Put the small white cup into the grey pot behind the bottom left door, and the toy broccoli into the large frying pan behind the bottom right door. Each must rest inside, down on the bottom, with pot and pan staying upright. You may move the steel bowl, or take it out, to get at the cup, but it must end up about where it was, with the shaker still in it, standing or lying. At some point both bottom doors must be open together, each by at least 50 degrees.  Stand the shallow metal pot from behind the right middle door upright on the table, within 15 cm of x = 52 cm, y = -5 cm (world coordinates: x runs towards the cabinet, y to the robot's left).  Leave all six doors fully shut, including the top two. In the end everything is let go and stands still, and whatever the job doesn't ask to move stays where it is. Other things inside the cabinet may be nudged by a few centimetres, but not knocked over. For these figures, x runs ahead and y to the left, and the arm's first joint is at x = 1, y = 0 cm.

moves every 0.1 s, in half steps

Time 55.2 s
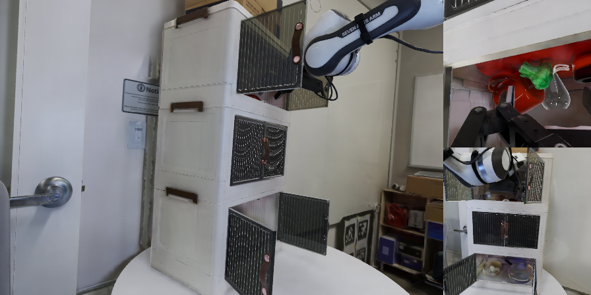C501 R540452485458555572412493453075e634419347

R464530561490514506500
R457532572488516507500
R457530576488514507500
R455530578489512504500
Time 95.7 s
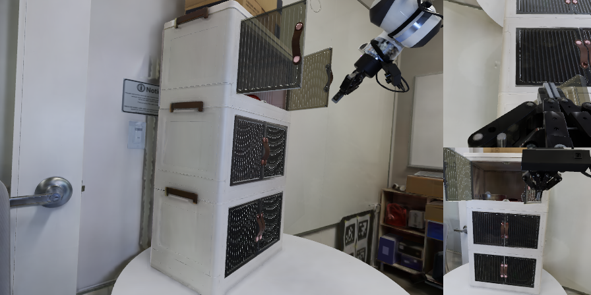C501 R597454468447575539441500419000e640408324

R430496464
R425508456497502499500
R437512456
R438516458501508497500
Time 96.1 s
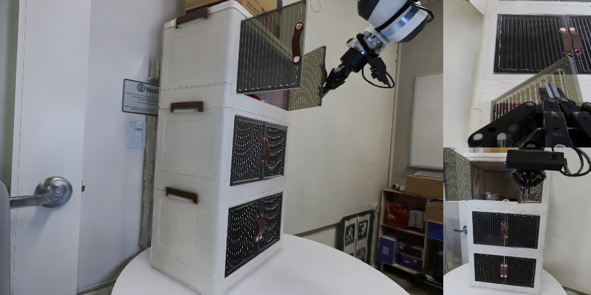C501 R583451464445575537443498418000e638408323

R438520458502508499500
R439524459503508498500
R434526467503508498500
R433526477502510499500
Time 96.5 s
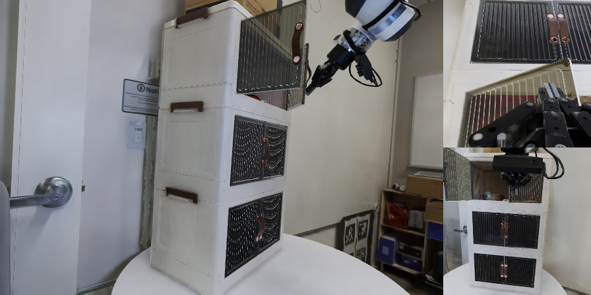C501 R569451460444573538443499418000e636407322

R439526483501510497500
R437526495501508497500
R433528509503506498500
R447528517502506499500
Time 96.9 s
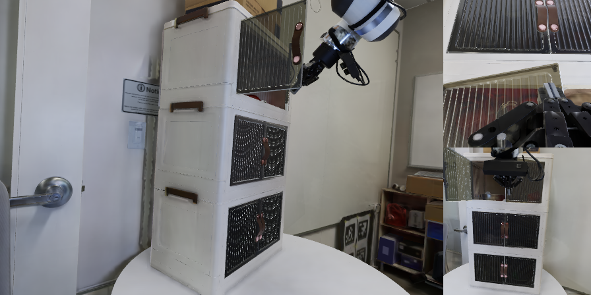C501 R557451458444573539442499419000e634408323

R449524528
R457520533
R460516535501504502500
R464514533
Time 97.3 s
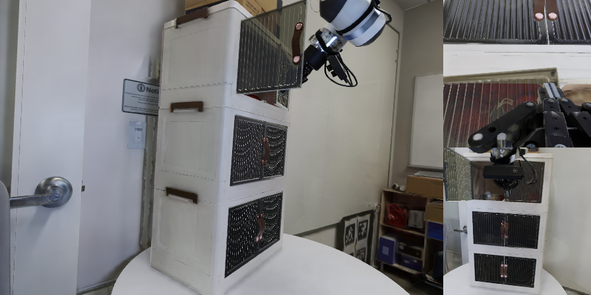C501 R549452461444573540441499419000e634410328

R471514529
R479514524e491510524
R484512521e491510519
R489512520
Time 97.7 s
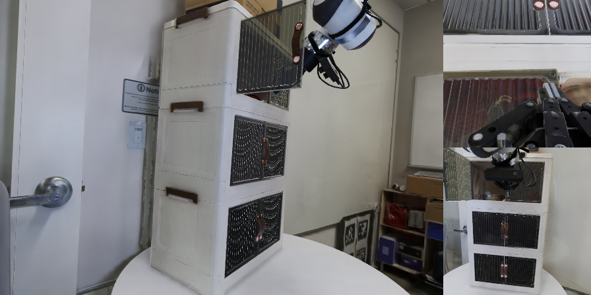C501 R544453464443572540442499419000e633411333

R492510518
R496512521
R496512521
R496514521
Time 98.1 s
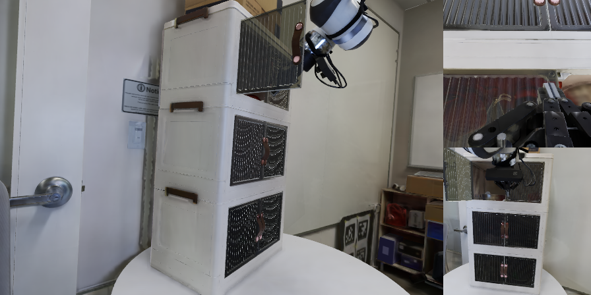C501 R543452464444573540441499419000e632412334

R495512519
R495514519
R495514519
R495514519
R495514519
R495514519
R495514519
R495514519
R495514519
R495514519
R495514519
R495514519
R495514519
R514518496
R532524472
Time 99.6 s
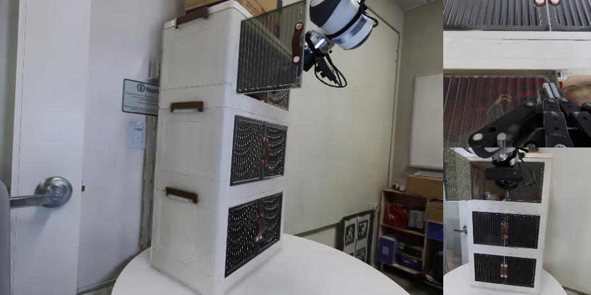C501 R543452464444573540441499419000e632412333

R551528449
R553530448
R560530425
R558530405504502495500
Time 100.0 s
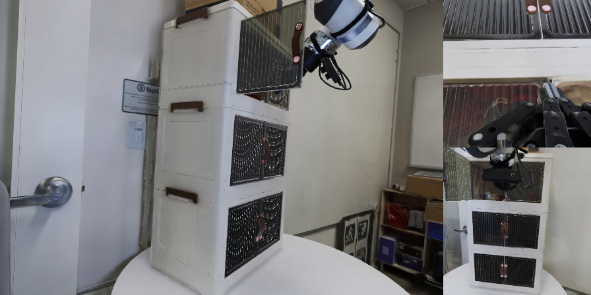C501 R545453459442572539442496419000e632410328

R558534389504502495500
R555534405506502494500
R559536403505504492500
R562540401505504492500
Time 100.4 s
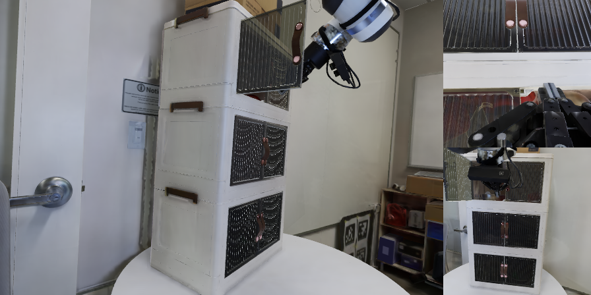C501 R546454447441571538443496418000e632406316

R563542393506504494500
R560540413506504494500
R560538409505504492500
R559538403505504492500
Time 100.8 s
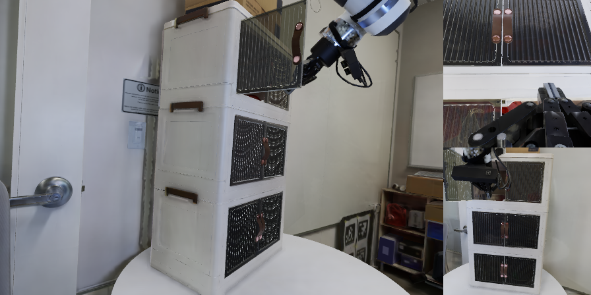C501 R549456436441571538443497418000e632405303

R557540392504502495500
R553538408
R557538404
R557540399
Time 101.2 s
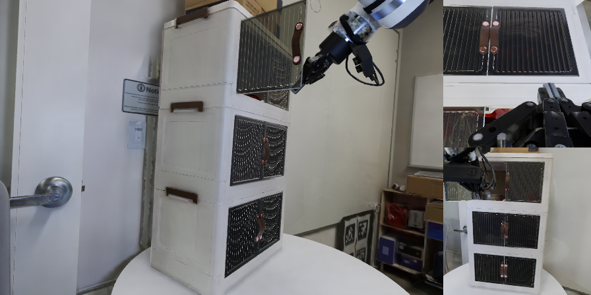C501 R551458425441571538444498417000e632406291

R558542389
R553538408
R551536405502502496500e519528391
R549536402e524532391
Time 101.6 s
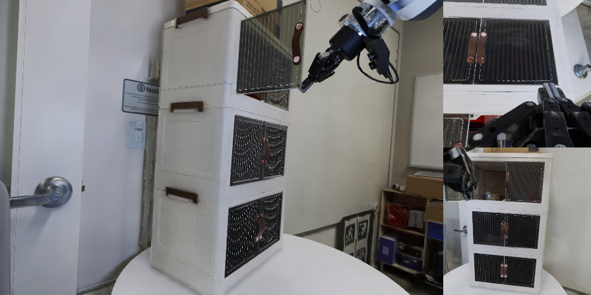C501 R552459412441572538444499417000e634408280

R545540392501500497500
R544536416
R526532418
R510528418
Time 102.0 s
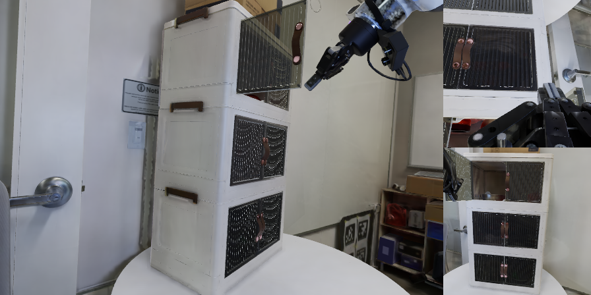C501 R552460401441572537447500415000e637411270

R499528419
R485528419499506498500
R479526422499506498500
R481526432499506498500
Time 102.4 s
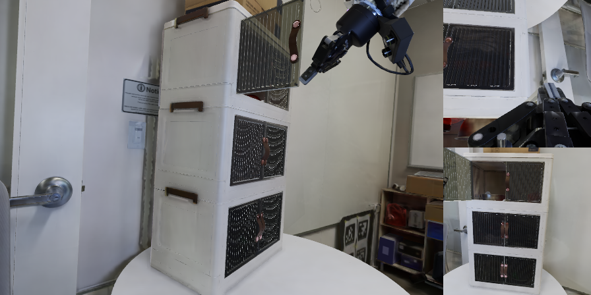C501 R545459389440572536449499414000e639414263

R476518440499508498500
R471512447499508498500
R483512464502508499500
R496494500502508499500
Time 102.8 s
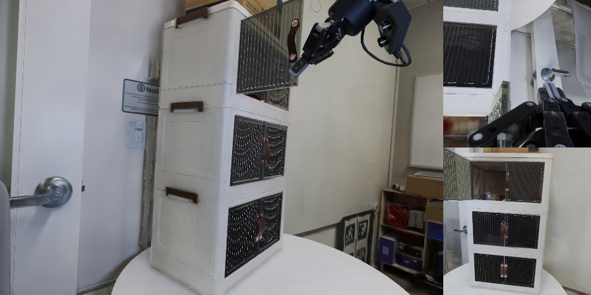C501 R537458380440572535449500414000e639416259

R509478534502510499500
R525476569500510500500
R539484593498508497500e477474551
R557502605497508495500e480470561
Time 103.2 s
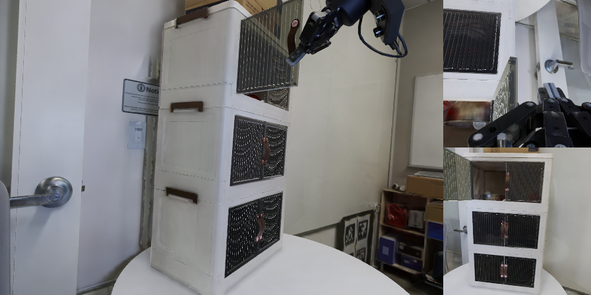C501 R537451385439570537447500415000e637415261

R568516611497506495500
R568524599498504497500
R567526598
R567526598
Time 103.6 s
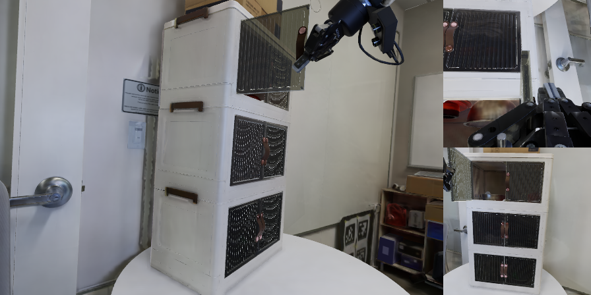C501 R544451398439570537446498416000e637411270

R566524596502502496500
R558524603
R551524607
R545524608504502495500
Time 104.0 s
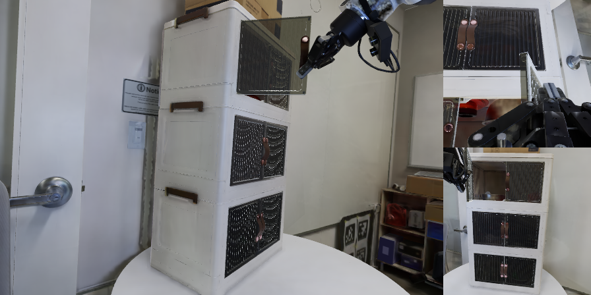C501 R550451411439569538445497416000e636408279

R534522612504502495500
R527522616505502497500
R520522616505502497500
R509522618
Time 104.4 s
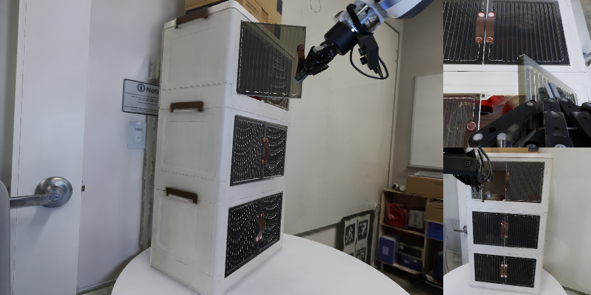C501 R551451425438569539445498417000e634406291

R502522617505502497500
R494520612
R483520610503504498500
R473518609
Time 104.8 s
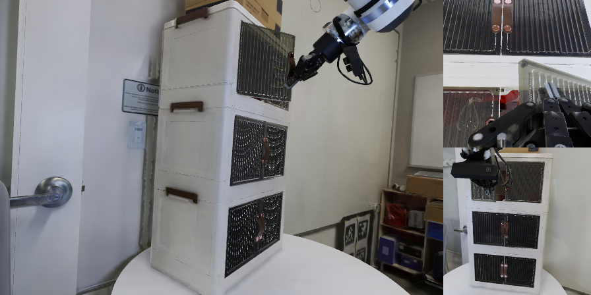C501 R548452439438568540445499416000e633405305

R477518590
R472516582503506501500
R473514572503506501500
R477514563
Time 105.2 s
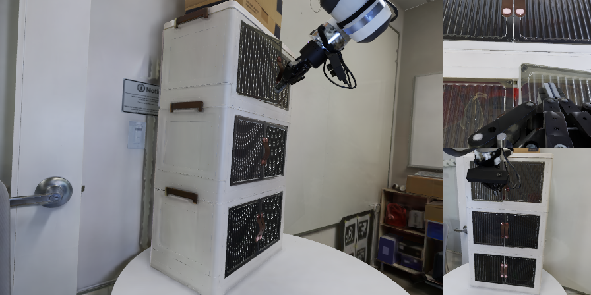C501 R542453449438567541445500417000e632407317

R481512555
R486512548
R493512539
R493512532
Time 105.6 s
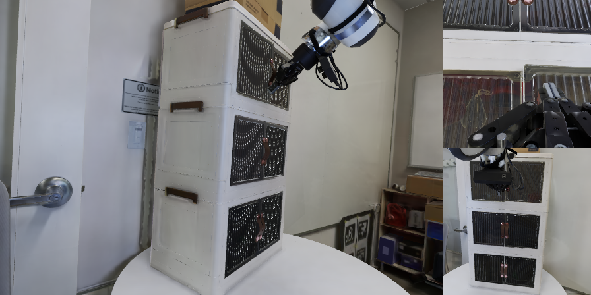C501 R538452454438567541445500417000e631408324

R495514526
R493514523
R493514520
R493514520
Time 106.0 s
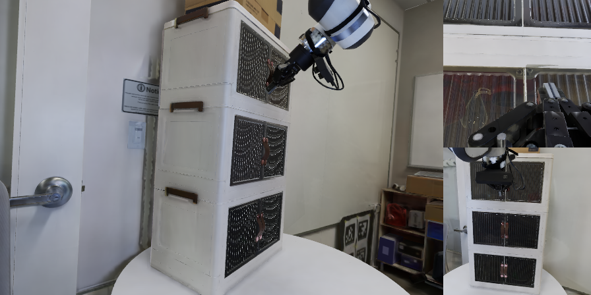C501 R537452456439568541444500417000e631409327

R493514520
R493514520
R493514520
R493514520
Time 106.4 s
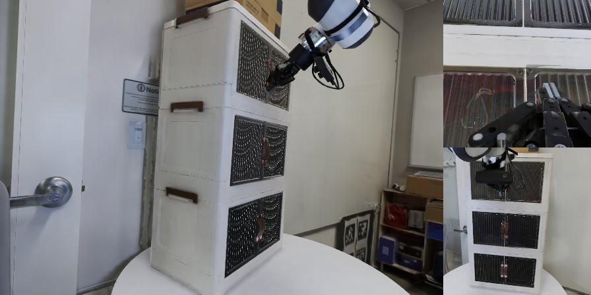C501 R537452456439568541444500417000e631409327

R493514520
R493514520
R493514520
R493514520
R493514520
R493514520
R493514520
R493514520
R493514520
R493514520
R518528510500502504520
R542540501500502504520
R560550495499502503518
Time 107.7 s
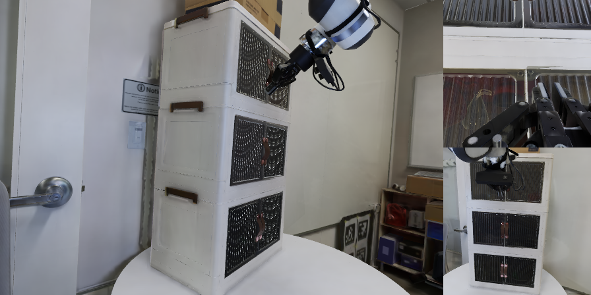C501 R537453456438567541444498417016e631409327

R576570488502498499523
R586584480501492495515
R589588473502490492513
R580598471501484490524
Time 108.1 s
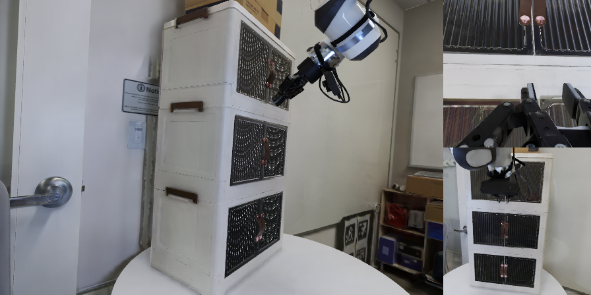C501 R544463457436567538448498415035e632409327

R571604470499478487520
R562608471499472487521
R554612477497470488530
R547616486497468490520
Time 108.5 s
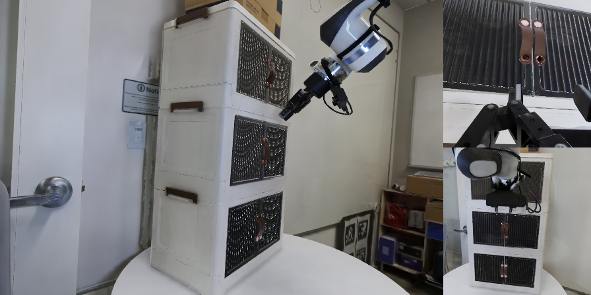C501 R550476455436572529459501409064e633410329

R543618491497468490511
R541618494497466490520
R536610495497468490518
R534596499497470490515
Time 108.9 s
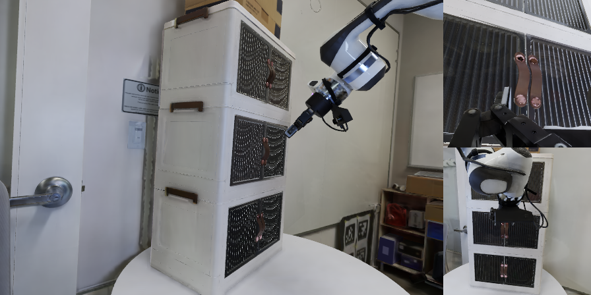C501 R554492454436575517474500403085e634413336

R531578501499474491506
R517560502499476494500
R507546500500478496500
R502536499501480497500
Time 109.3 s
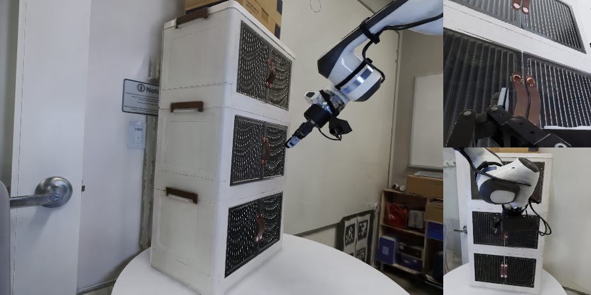C501 R554500454437577509484499401088e635416343

R500532500501482497500
R499528498501484497500
R498528497501484497500
R498526497502484499500
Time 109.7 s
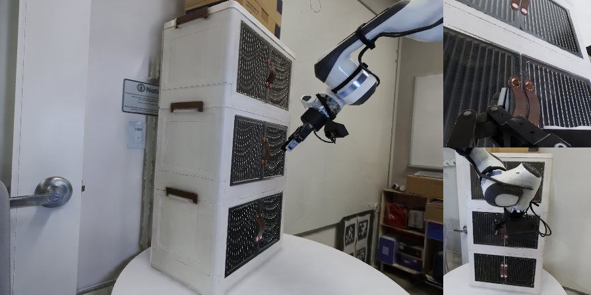C501 R552502455437577505491499400088e635418346

R498526497502486499500
R501524497502488499500
R505518497501490497500
R509514495501492497500
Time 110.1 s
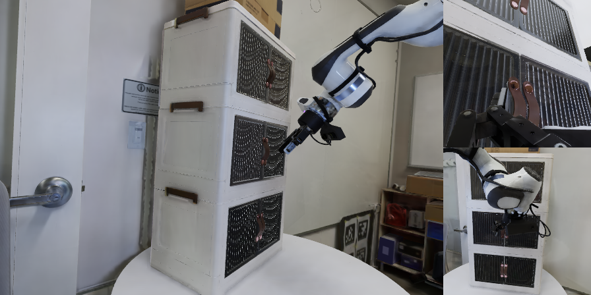C501 R551504455437577503495499400088e634420348

R511510496
R513510495
R515510494
R513510495
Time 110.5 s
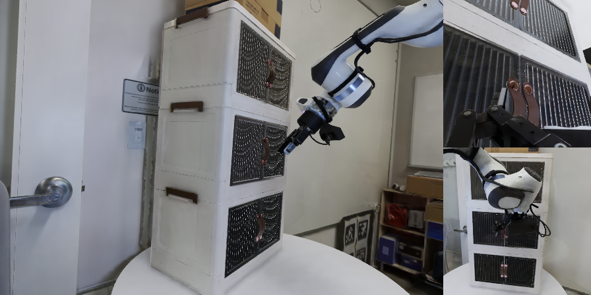C501 R551505455437578502496500400088e634420349

R513508495
R511506496
R509504495
R503502494
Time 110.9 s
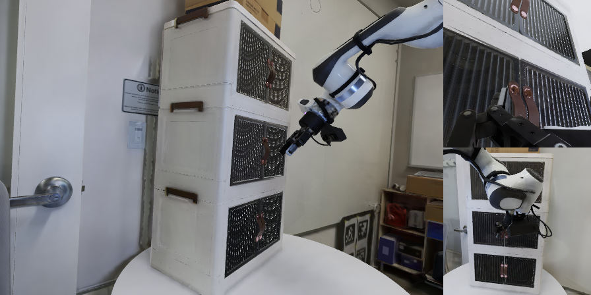C501 R552506455437578502497500400088e635421349

R500502493
R499500494
R500500496
hold
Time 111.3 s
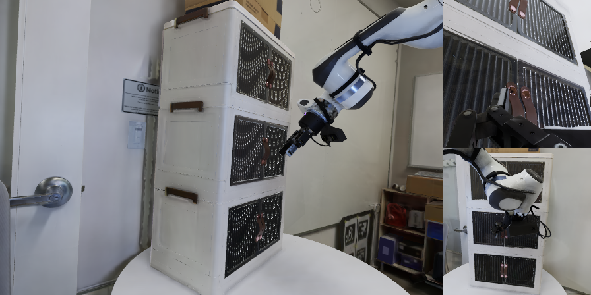C501 R552506454437578501498499400088e635420349

hold
R503498501
R503496501
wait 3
R475500505
R450504513
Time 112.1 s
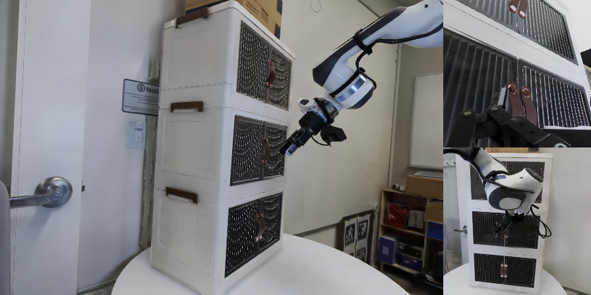C501 R552505454437578501498500400088e635420349

R440504517
R438506520
R445506525
R456506531497506502500
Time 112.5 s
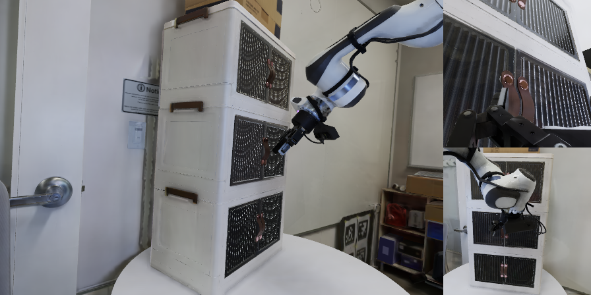C501 R545505453438579502499501400088e633421349

R463506531497506502500
R466506529497506502500
R465506519497504502500
R462506511497504502500
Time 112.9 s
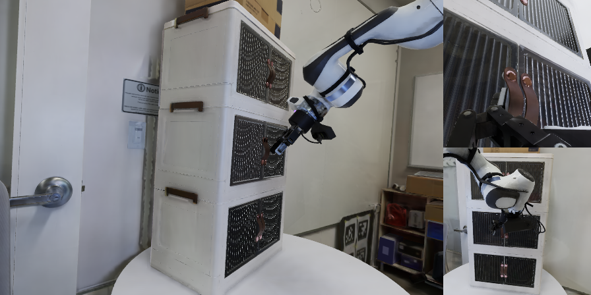C501 R544505454438579502498502400088e632422350

R462506502495504503500
R460506496496504505500
R463508492
R467508487
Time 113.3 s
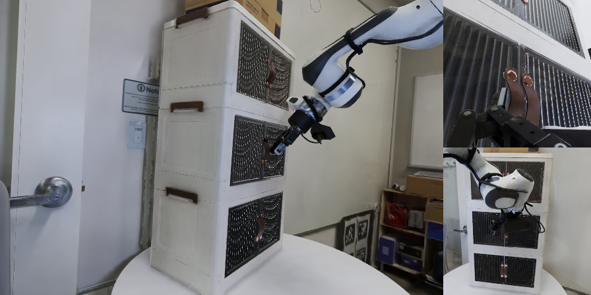C501 R543505454438579503497502400088e632422350

R473508481495502503500
R480508477495500503500
R493506469495500503500
R506504459493500504500
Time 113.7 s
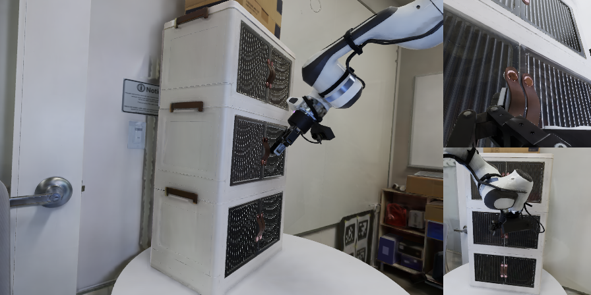C501 R543505454439579504496503400088e632421350

R524504451493500504500
R537502445493500504500
R551502444495498503500
R559502447496498505500
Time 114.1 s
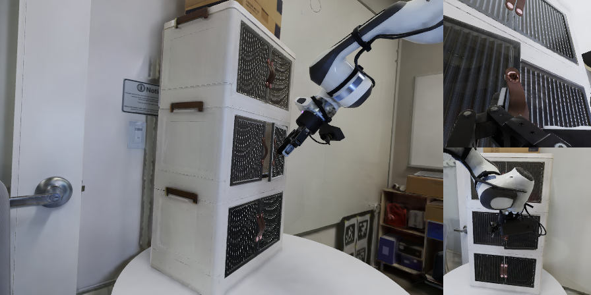C501 R550506451439579505495502400088e634418345

R570498457496502505500
R578494468494506506500
R570482489494520506500
R562468510496534505500
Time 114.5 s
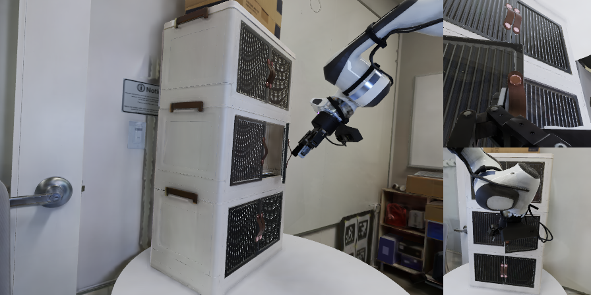C501 R562506449439579507490501401088e637414339

R537456515496546505500
R514448515497554502500
R496446509497558502500
R487444505497558502500
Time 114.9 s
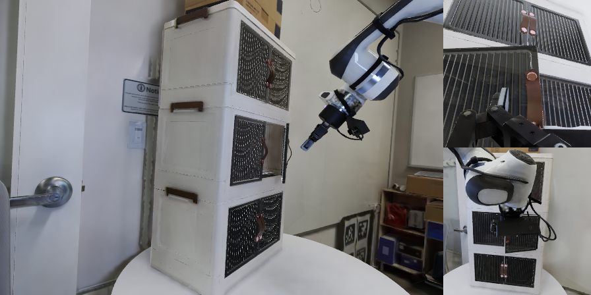C501 R566500452443579521467502406088e636411333

R479444508495558503500
R479446512495558503500
R478450518496558500500
R476452523496558500500
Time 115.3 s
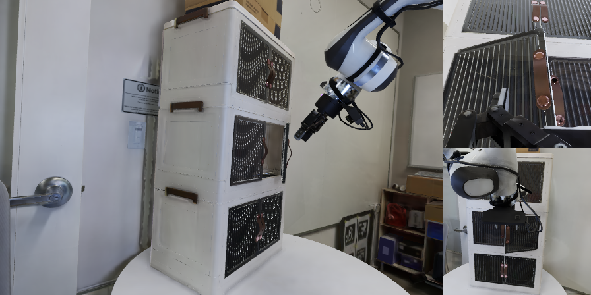C501 R564492454451580536442502418088e634409327

R472454528497558502500
R472454531497560502500
R479468524498544504500
R484480516496528505500
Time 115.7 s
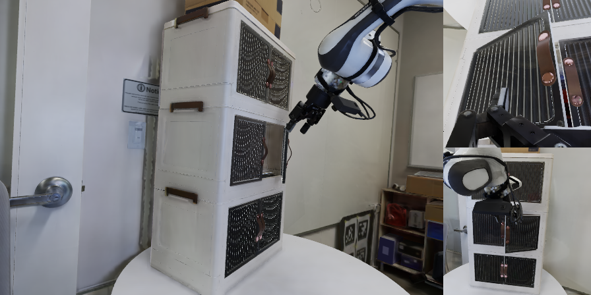C501 R560486456462580546425503434088e632409325

R492488514497514506500
R497494515496510505500
R496494514498506504500
R493494511498506504500
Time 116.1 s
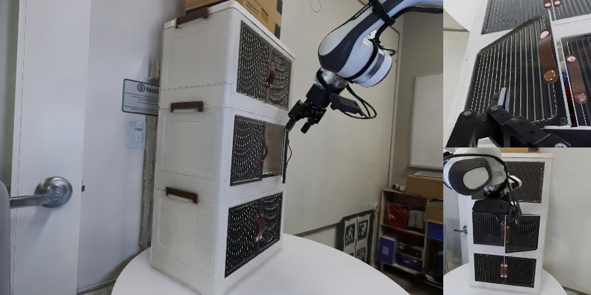C501 R561486457463580547422501437088e632409325

R489494509
R489496509
R491500508
R495504508
